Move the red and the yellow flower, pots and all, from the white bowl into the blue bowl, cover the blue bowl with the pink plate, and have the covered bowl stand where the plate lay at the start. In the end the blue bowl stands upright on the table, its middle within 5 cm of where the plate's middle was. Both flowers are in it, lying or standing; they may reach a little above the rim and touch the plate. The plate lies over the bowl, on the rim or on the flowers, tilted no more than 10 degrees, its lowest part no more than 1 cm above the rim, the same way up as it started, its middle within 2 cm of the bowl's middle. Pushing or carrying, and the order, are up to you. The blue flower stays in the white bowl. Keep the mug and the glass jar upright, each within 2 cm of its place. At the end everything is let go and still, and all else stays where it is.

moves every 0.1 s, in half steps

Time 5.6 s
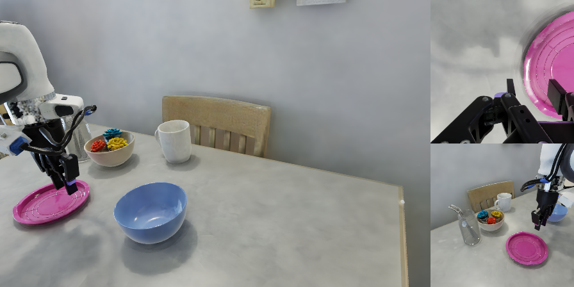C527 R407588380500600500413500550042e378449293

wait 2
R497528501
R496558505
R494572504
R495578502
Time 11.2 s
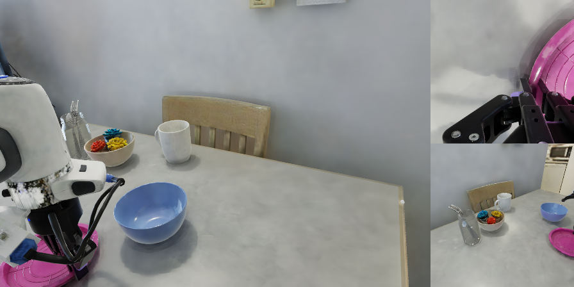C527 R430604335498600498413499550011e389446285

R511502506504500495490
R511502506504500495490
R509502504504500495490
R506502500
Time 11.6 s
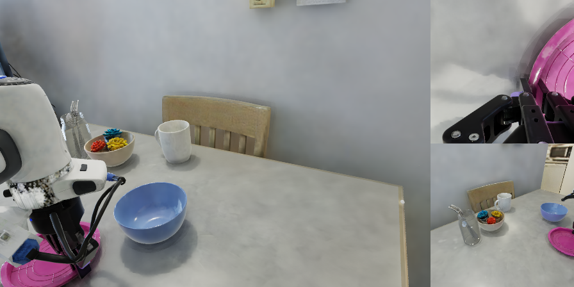C527 R431604336499600500413500550011e390446285

hold
hold
hold
hold
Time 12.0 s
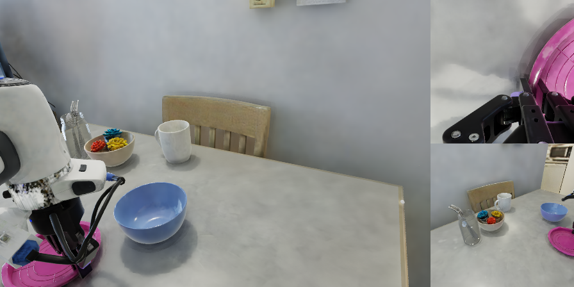C527 R431604337500600500413500550011e390447285

hold
hold
hold
hold
R499500497500500500525
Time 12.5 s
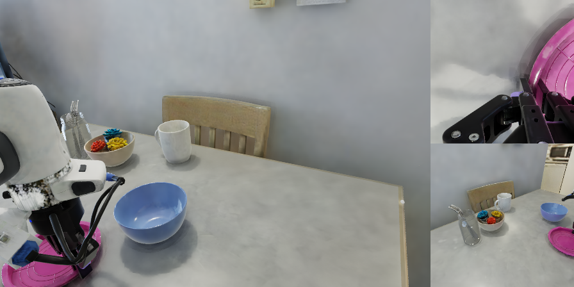C527 R431604336500600500413500550012e390447285

R499500497500500500525
R499500497500500500524
R499498504500498500515
R497494507500498500506
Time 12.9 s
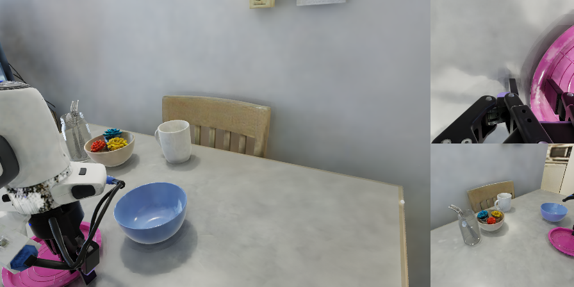C527 R431605335500600500414500550036e390447285

R497494507
R499494508
R500494504
R503494503
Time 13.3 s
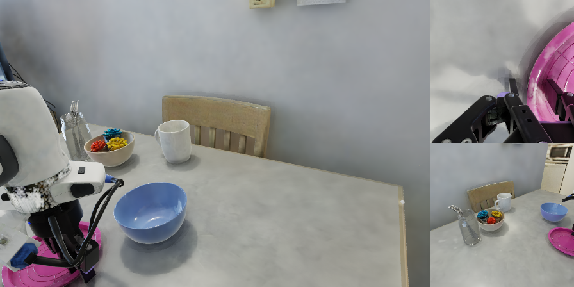C527 R431605336500600500413500550036e390447285

R503494503
R502496501
hold
R503454503
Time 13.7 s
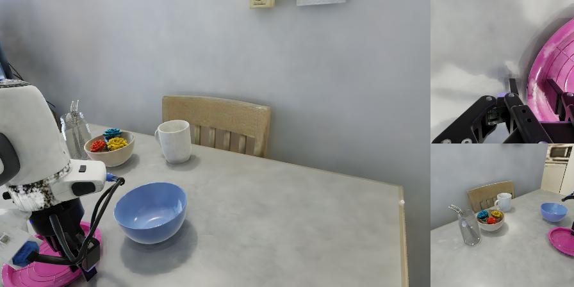C527 R431604337500600500413500550036e389446285

R505412510
R515388540496504499500
R522378566495510496500
R525404580494514493500
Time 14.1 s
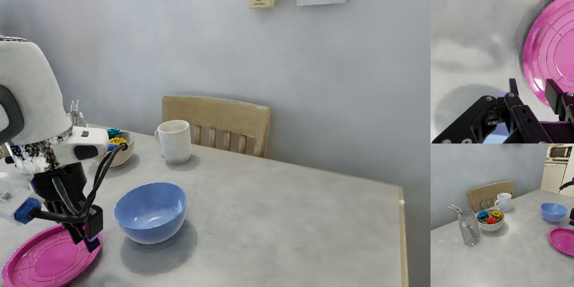C527 R434590343502600500414502551036e385442279

R529434583494514493500
R530464580491514495500
R534480579491514495500
R539490583489514494500
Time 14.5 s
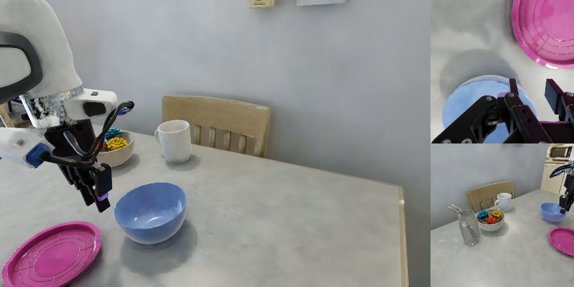C527 R438580355505600499417504556036e383442280

R539496583489514494500
R531506565491510495500
R528508557491508495500
R525510548491508496500
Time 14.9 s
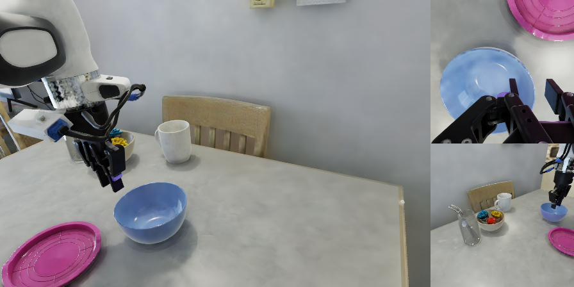C527 R442577365507600497420507560036e384445285

R522508543491508496500
R519508539493508497500
R515510533493506497500
R514512526493504497500
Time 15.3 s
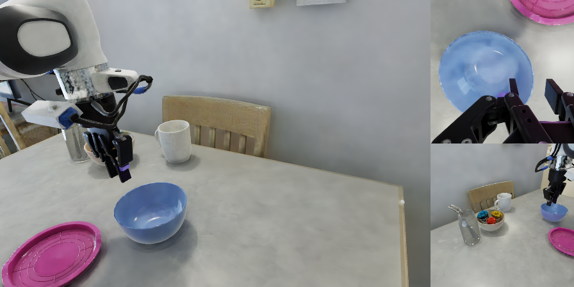C527 R445575370508600495422509562036e385447288

R511514523494504498500
R509514521494504498500
R509514521494504498500
R507514520494504498500
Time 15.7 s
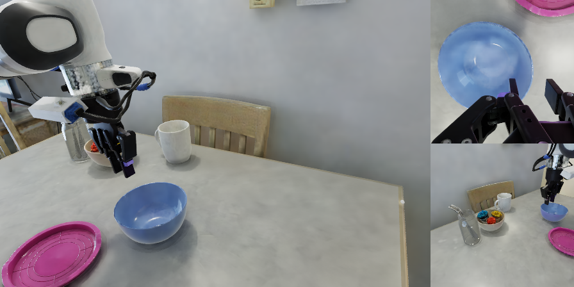C527 R446574373508600495422510562036e386448290

R505514515494504498500
R503516510494504498500
R502518505494502498500
R501520503494502498500
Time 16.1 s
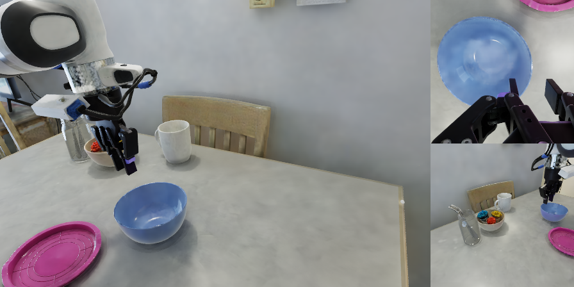C527 R447574374509599495423510563036e386449291

R499520502494502500500
R499518502494502500500
R499516504
R500512504
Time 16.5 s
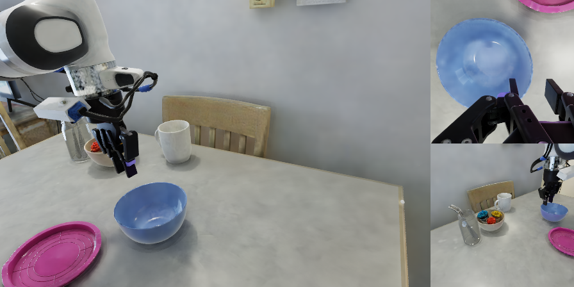C527 R447576374509599492423512563036e386450292

R501506503
hold
hold
R499496497
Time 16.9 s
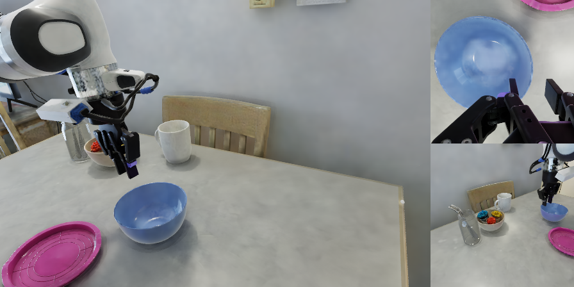C527 R447577375509599492424512563036e386451294

R499496497
R497498497
R497498497
R497498497
R497498497
R497498497
R497498497
R497528497
R496558494
R497572497
R499582502
R501584509
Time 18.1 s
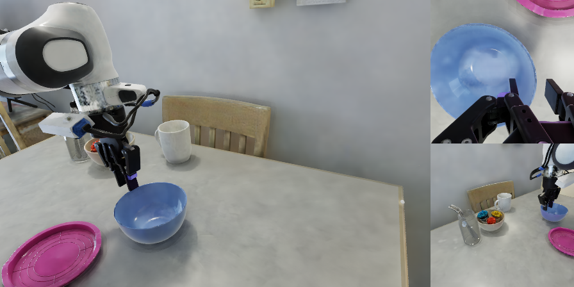C527 R446585373509599490423513563036e387454296

R502572511
R501560513507502498500
R503540516507502498500
R501524515506502500500
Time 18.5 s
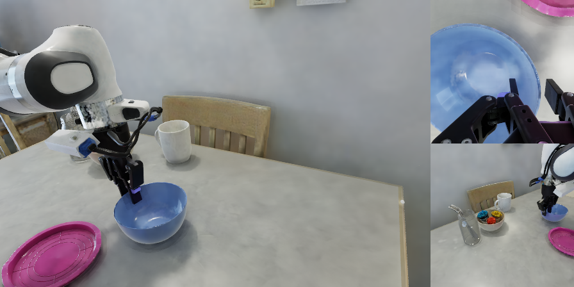C527 R446592372509599490423514563036e388457299

R501514515
R501510515
R501510515506500500500
R501510515506500500500
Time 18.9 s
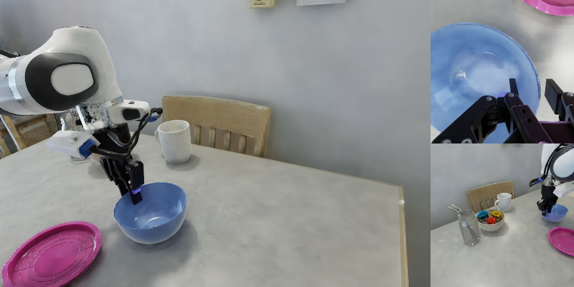C527 R447592373510599490423514563036e388457299

R500510513504502500464
R499510508504502501464
R500508504502502501468
R501504503501500503478
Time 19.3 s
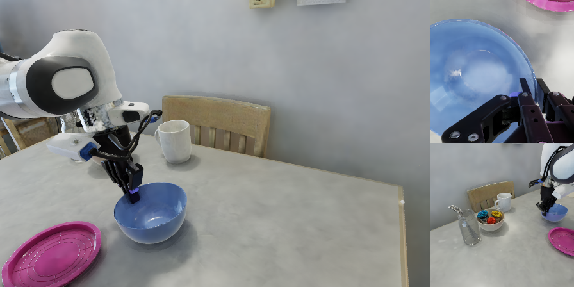C527 R446593374510599492424513563013e389458300

R501500503501500503487
hold
hold
hold
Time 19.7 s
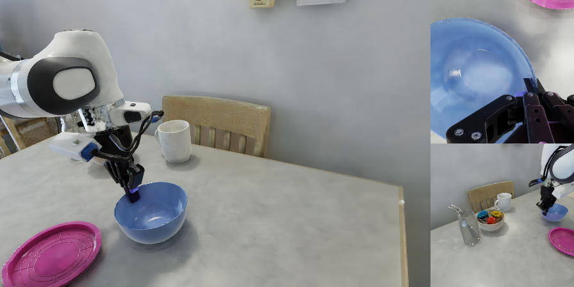C527 R447593374510599492424512564004e389458300

hold
hold
hold
hold
R478466507
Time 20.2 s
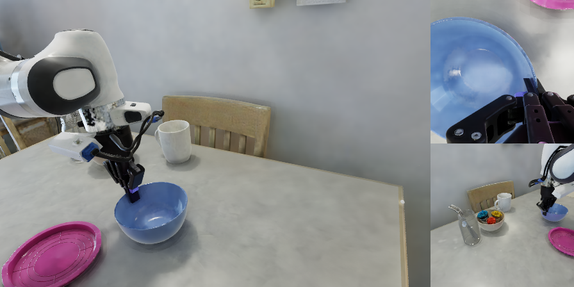C527 R447593374509599493424512563004e389458300

R461432513
R434428522
R417432522
R410446518
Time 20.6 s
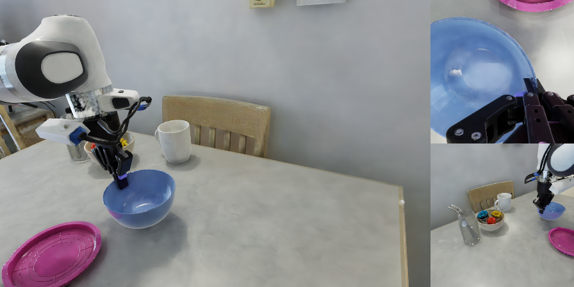C527 R438587380508599494422510561004e386455299

R407466514497506497497
R409478509497506497497
R412484506495506496497
R413482504495506496497
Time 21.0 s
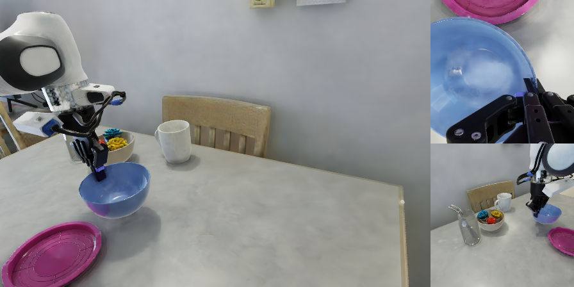C527 R423586386507600494422509561004e381454299

R415480504495506496497
R419480504496506494497
R419478506496506494497
R420478508496506494497
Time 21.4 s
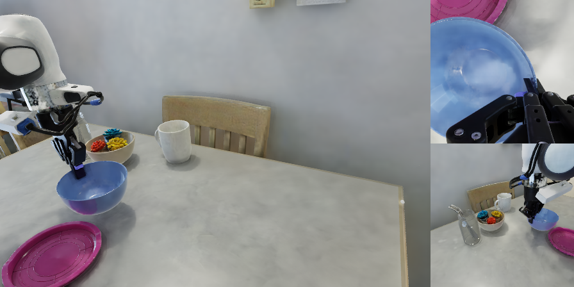C527 R409586390507600494422509562004e376454300

R424478510496506494497
R424476514496506492497
R425478517496506492497
R427480518496504492497
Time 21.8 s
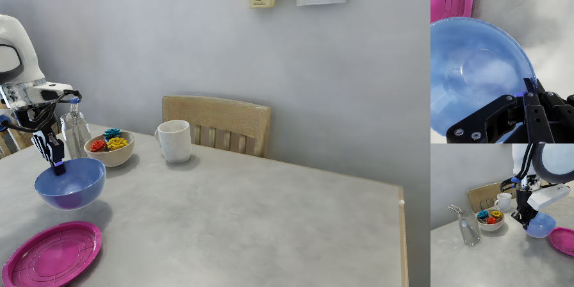C527 R395585395506600494422508562004e372454301

R428484520496504492497
R430486521496504492497
R434490522496506492497
R458494514495506490497
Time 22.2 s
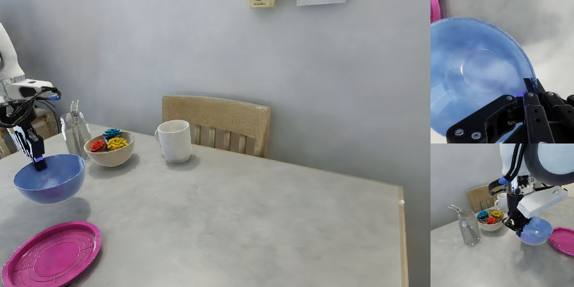C527 R381583399505600494422508562004e368455302

R472510513495506490497
R484520509495504490497
R488526508497504490497
R491526507497504490497
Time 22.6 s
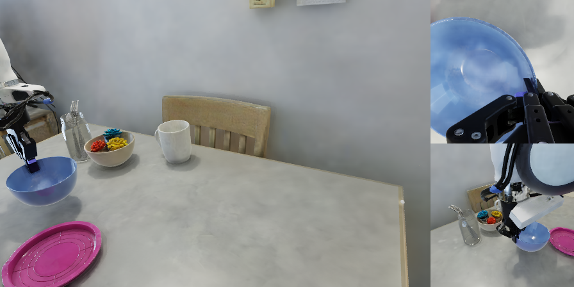C527 R375586400505600493422509562004e366457304

R493522508497504490497
R499514508499504491497
R506512507499504491497
R511510504500504489497
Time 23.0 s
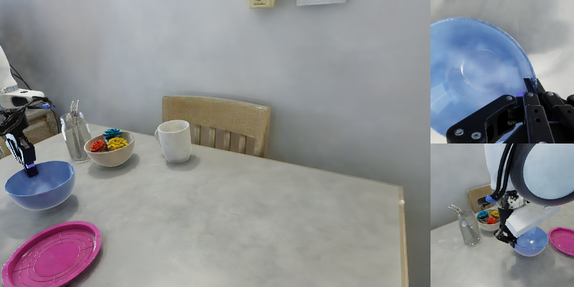C527 R373589401505600492422509562004e365459306

R514512503502504490497
R515514501502504490497
R515514501502504490497
R515510501502504490497
